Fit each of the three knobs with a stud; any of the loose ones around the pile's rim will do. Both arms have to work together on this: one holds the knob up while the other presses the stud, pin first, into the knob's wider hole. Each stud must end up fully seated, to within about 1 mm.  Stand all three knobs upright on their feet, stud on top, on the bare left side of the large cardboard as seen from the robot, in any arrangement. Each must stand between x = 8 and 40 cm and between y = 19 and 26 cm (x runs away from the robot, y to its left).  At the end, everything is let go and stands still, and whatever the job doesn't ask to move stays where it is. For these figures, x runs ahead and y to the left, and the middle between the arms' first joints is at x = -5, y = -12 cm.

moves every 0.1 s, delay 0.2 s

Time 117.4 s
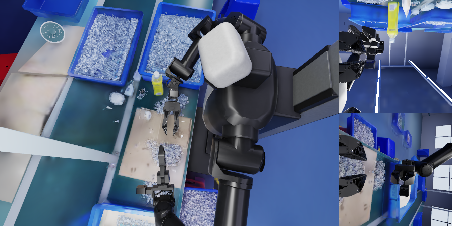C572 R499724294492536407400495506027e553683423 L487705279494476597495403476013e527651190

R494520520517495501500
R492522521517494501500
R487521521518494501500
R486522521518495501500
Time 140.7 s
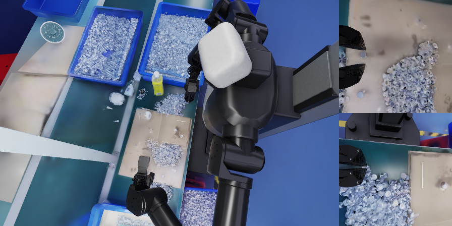C572 R528762354493594465402500520002e574668437 L466753247505597525599499483028e522643190

R497503503 L497494499
R497503503 L497494500
R497503503 L497495500
R497503503 L497496500
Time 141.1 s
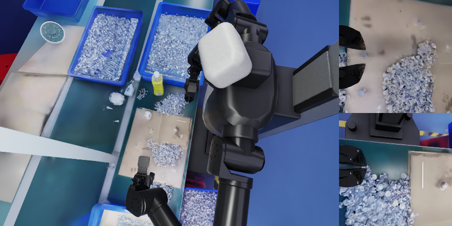C572 R528762354493594465402500520002e574668437 L466752247505597525599499483028e522642189

R497503503 L497495500
R497503503 L497494499
R497503503 L498494499
R497503503 L498495499
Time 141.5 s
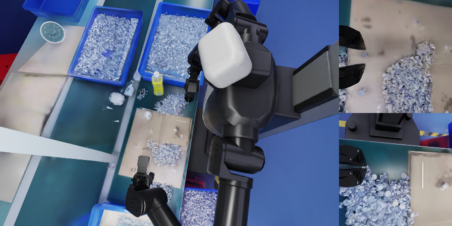C572 R528762354493594465402500520002e574668437 L466751247505597525599499483028e522641189

R497503503 L497495500
R497503503 L497494500
R497503503 L498495500
R497503503 L497497499
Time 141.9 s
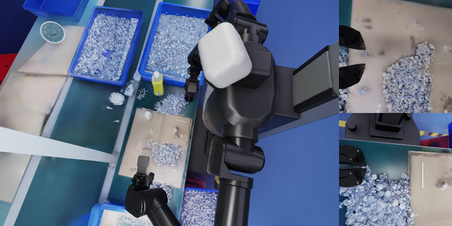C572 R528762354493594465402500520002e574668437 L466749247505597525599499483028e522640189

R497503503 L497498499
R497503503 L497498499
R497503503 L497498499
R497503503 L497498500
R497503503 L498498500
R497503503
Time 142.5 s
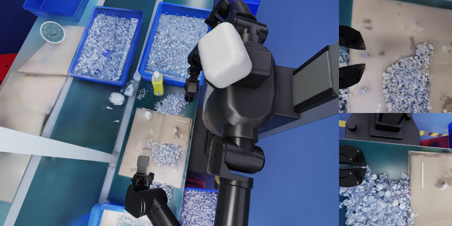C572 R528762354493594465402500520002e574668437 L465749247505597525599500483028e522640189

R497503503
R497503503
R497503503
R497503503
R497503503
R497503503
R500502503 L502495501502499498500
R503501502 L503489503504497495500
R503501502 L499491500502498497500
R504499501 L500491502503497496500
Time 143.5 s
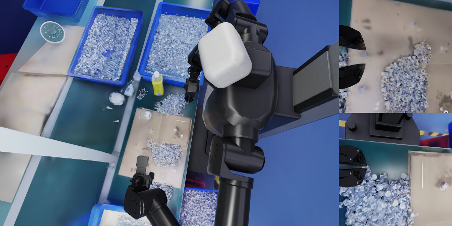C572 R528762354492594466402499520002e574667437 L467746248508596528599496485028e522639189

R506496501 L504489505506494492500
R505496500 L500492502504496495500
R503492498 L500493503504496494500
R502488499 L505492507507493489500
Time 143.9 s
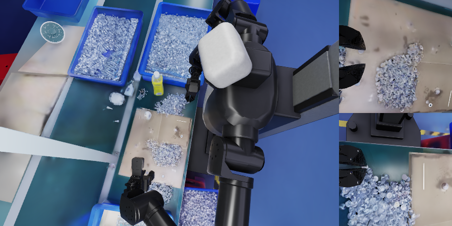C572 R530761354492594466402499520002e575667438 L467743249514593534599489490028e522638189

R500489498 L501494505506494493500
R499489499 L500495503505495495500
R499486498 L503494505506495493500
R498484498 L503494504506494491500
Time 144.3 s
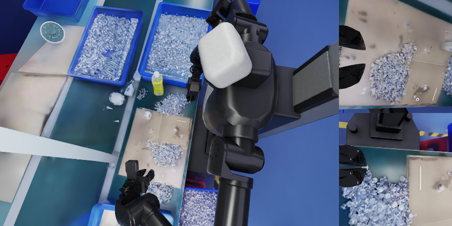C572 R531757354492594466402499520002e575666438 L469739252522588543597478497028e521640189

R497490498 L501497504503497495500
R496491497499500501499 L500496503503496495500
R496488495498500500499 L503493506506495493500
R495485493497500501499 L503494505506494492500
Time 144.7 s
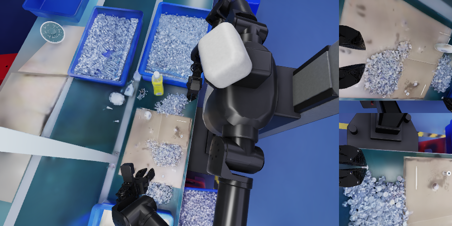C572 R530753353492594466402499520002e575665438 L471737253528582550595468501028e521641190

R495490497 L502497503504497495500
R495493495497500501499 L501497503504497495500
R494492491496500501499 L502495505505495493500
R493491491496501501499 L503494505505494492500
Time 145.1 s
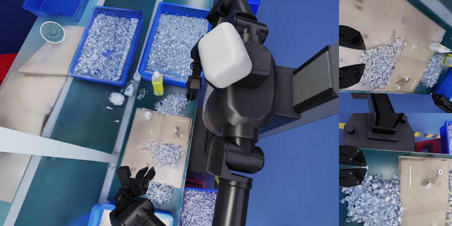C572 R529748350492592462402499520002e575665439 L472735255532576557591459504028e520643190

R494493493496501501499 L502496504504496495500
R494493491495500501499 L501496504504496495500
R493494491495500501499 L503495505505496493500
R492494491495500501499 L504496504505495493500
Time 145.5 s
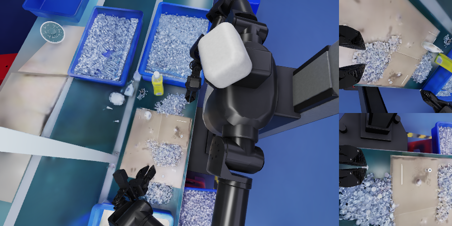C572 R527745346490589456402499520002e575664439 L473732257535568564586450507028e520644190

R493495492496500501499 L502496504504495494500
R493495492496501501499 L504497503504496493500
R493494490495501501499 L504496504505496493500
R491494489494500501499 L503496505505495493500
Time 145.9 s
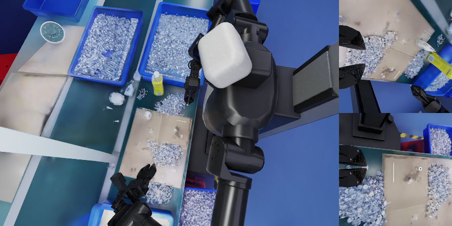C572 R525743342489586450402499520002e576664439 L474730258537560571580441509028e520645191

R492495491495500501499 L504497503504495493500
R493495492496501501499 L504496504504496493500
R493494489495501501499 L504496504505495493500
R492493488494500501499 L504496505505495493500
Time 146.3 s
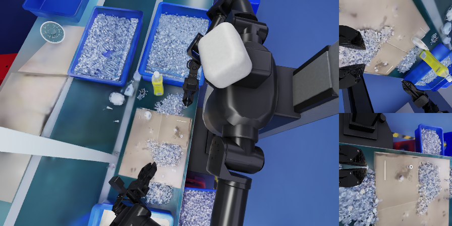C572 R522740338488582444402499521002e576664439 L476727260538552577573433510028e520647191

R492495491495500501499 L504497503504496493500
R493495491496500501499 L504497504504496493500
R493494490495501501499 L505497504505495493500
R492493488494501501499 L505496504505495492500
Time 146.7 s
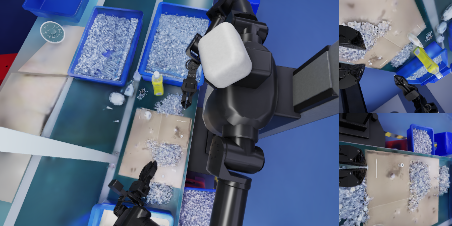C572 R520738334487577438402499520002e576665439 L477725262537543583566425509028e520648191

R493495491495500501499 L505498503504496493500
R493494491495500501499 L504497504504496493500
R492494490495500501499 L505497504505495492500
R492494489495500501499 L505496504505495492500
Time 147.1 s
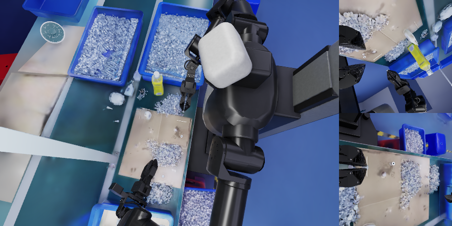C572 R517735329485572432402499521002e576666438 L478722264535533588557419508028e520649192

R493494490495501501499 L506498503504496493500
R493494490495501501499 L505497503504496493500
R492494490495500501499 L506497504505496492500
R492494489494500501499 L506497504505495492500
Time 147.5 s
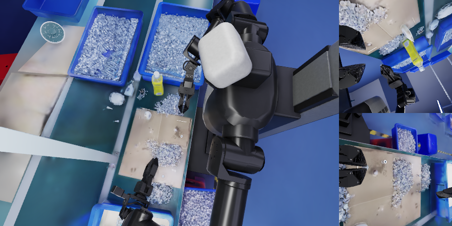C572 R515732325484567427402499521002e576668437 L479719265532524592549413506028e521650192

R492494491495501501499 L505498504504496493500
R493495491495501501499 L505499502503496493500
R492493489494500501499 L504496504505495493500
R492494489495500501499 L506497504505495492500
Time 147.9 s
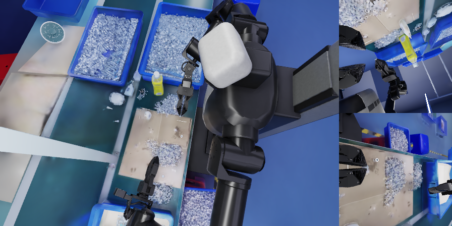C572 R512730321483560422402499521002e576670435 L480717267528514595539408502028e521650192

R493495491496500501499 L505498502504496493500
R493494490495500501499 L505498502503496493500
R492494489494500501499 L505497503504496492500
R492494489494500501499 L506497503505496492500
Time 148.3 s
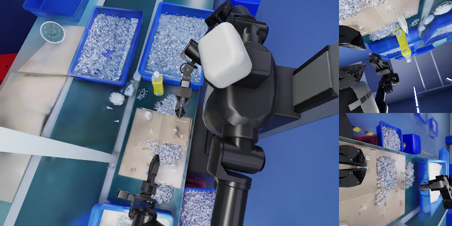C572 R510727316482554418402499521002e576673434 L481714269522505597530405498028e522651191

R494495491496501501499 L505498503504496493500
R495495490495501501499 L506498504504496493500
R494493488494500501499 L506497504504495492500
R493495489495500500499 L506497504505495492500
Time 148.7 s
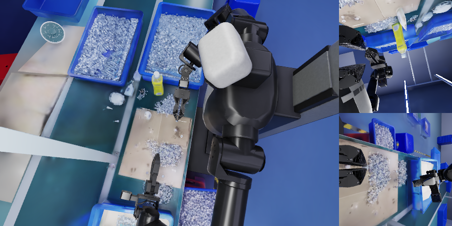C572 R507724312481547414402499521002e575676431 L482712270516496599521402493028e523651191

R494495490495500501499 L506498503504496493500
R494494489495500501499e502511490 L506497503504496493500
R494495489495500500499 L506497504504496493500
R492493489494500501499 L506497504504496492500
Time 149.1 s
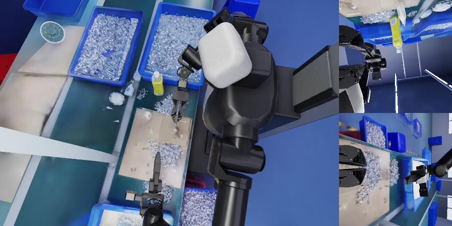C572 R505722308481541411402499521002e575680429 L484710272508488599511401487028e524651191

R492495491495500501499 L506498503504496493500
R493495491495501501499 L506498503504496493500
R493494489495500501499 L506497504504496492500
R493495488495500501499 L506497504505496492500
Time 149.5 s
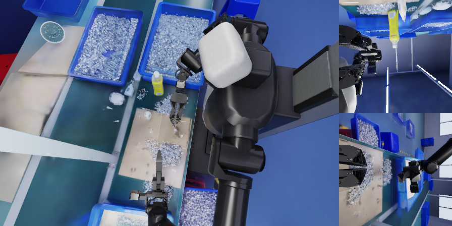C572 R502719304480533408402499521002e575684425 L485707273500481598503402481028e525651190

R493495490495500501499 L506498503504496493500
R494495490495500501499 L504500502502498496500
R493494489495500501499 L504502501
R493493488494500501499 L502502500
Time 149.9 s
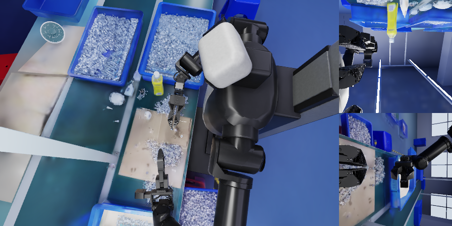C572 R500717299479526406402499521002e574687421 L486706274494476597495403476028e526650190

R493494490495500501499 L502502500
R493495490495500500499 L502502500
R493493489495500501499 L501502500
R493494488495500501499
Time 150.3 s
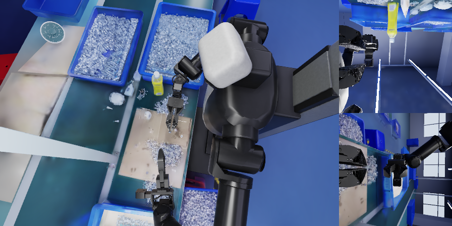C572 R497714295479519404402500521002e573690417 L486706274494476597495403476028e526650190

R494495490495500501499
R493495490495500501499e500510485
R493494489495500501499
R492493489494501501499
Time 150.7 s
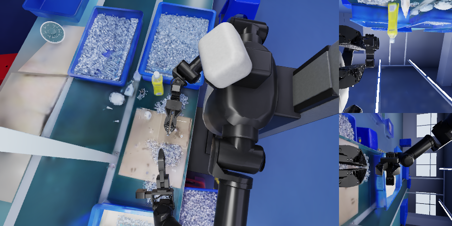C572 R495712291479511403402499521002e571694412 L486706274494476597495403476028e526650190

R492495491495501501499
R494496491496500500499
R495495492496500500499
R495495492496500501499
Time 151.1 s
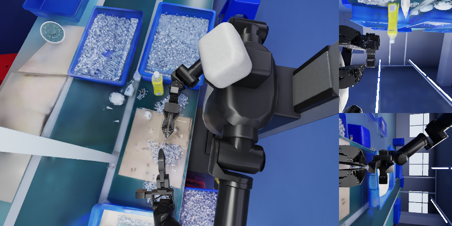C572 R492710287479504402402500521002e571697407 L486706274494476597495403476028e526651190

R496497493497500501499
R496497494497500500499
R496496494497500500499
R497497495
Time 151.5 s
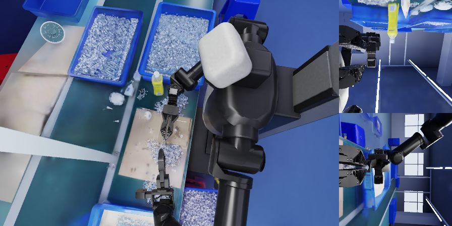C572 R491708284478499402402500522002e570698404 L486706274494476597495403476028e526651190

R497497496498500500499
R497497496498500501499
R497498496
R498498496498499500499
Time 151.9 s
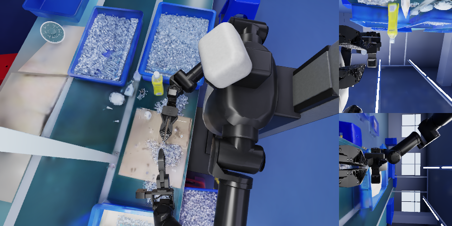C572 R490707282478496402402500522002e569699402 L486706274494476597495403476028e526651190

R498498496
R497498497498500500499
R497498497
R497498497
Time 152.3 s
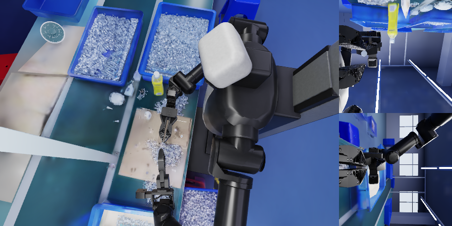C572 R489706281479494402402500521002e568700400 L486706274494476597495403476028e526651190

R498497497498500501499
R498497497
R498500496
R498499496499500500499
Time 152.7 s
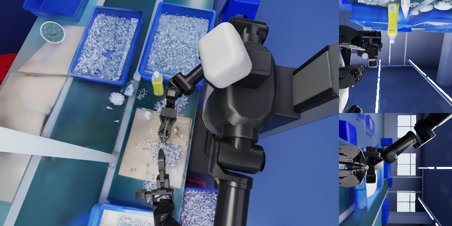C572 R488705280479491403402500521002e568701398 L486706274494476597495403476028e526651190

R498498496
R498498497498500500499
R498499498
hold
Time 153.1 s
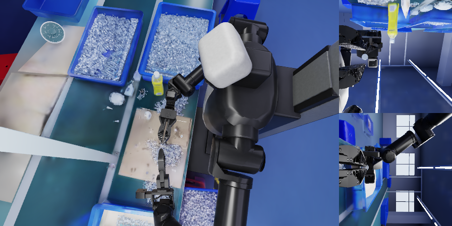C572 R488704279479490403402500521002e567701397 L486706274494476597495403476028e526651190

hold
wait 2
L501499502
L501499503
L501498504
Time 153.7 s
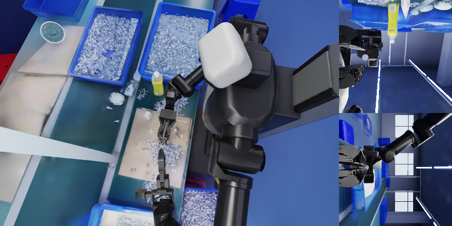C572 R487705279479489403402500521002e567701396 L486706275494476597495403476028e526651190

L501499503
L501499503
L501499503
L501498503
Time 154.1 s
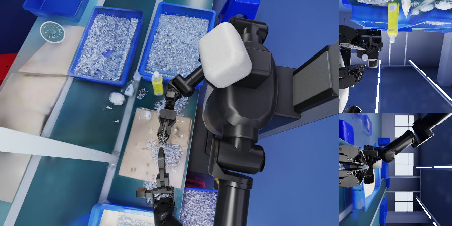C572 R487705279479489403402500521002e567701396 L487706276494476597495403476028e526650190

L501498503
L501499503
L501499503
L501499503
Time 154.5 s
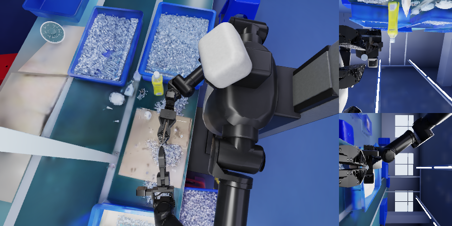C572 R487705279479489403402500521002e567701396 L487705277494476597495403476028e526650190

L501499503
L501499503
hold
hold
